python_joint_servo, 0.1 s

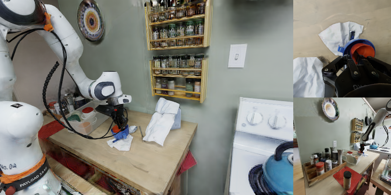R joints 13 7 -19 -150 -2 157 5, 428 -52 55, 0 -4 -100, 19 98 -4, 19. Camera -91 -590 519, 78 51 -35, 52 -85 -8
arm.servo_j([0.228, 0.126, -0.326, -2.625, -0.026, 2.733, 0.089])
arm.gripper.move(0.019)

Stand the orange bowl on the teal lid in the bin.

arm.servo_j([0.224, 0.141, -0.318, -2.614, 0.002, 2.734, 0.062])
arm.gripper.move(0.020)
